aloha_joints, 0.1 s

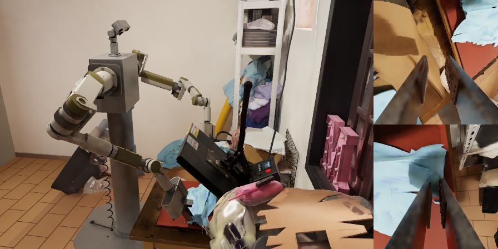R joints -43 12 -111 -134 -29 -113, 437 -477 113, 43 19 -88, -14 -95 -27, 9. L joints 21 75 -81 -81 56 -39, 490 1 183, 2 -45 -89, -43 -81 40, 22. Camera 532 -1494 905, -10 93 -34, 99 10 0
[0.363, 1.316, -1.417, -1.414, 0.984, -0.676, 0.26, -0.757, 0.204, -1.937, -2.343, -0.504, -1.981, 0.10]

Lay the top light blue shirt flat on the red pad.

[0.363, 1.309, -1.428, -1.408, 0.985, -0.681, 0.26, -0.758, 0.201, -1.936, -2.346, -0.500, -1.978, 0.00]
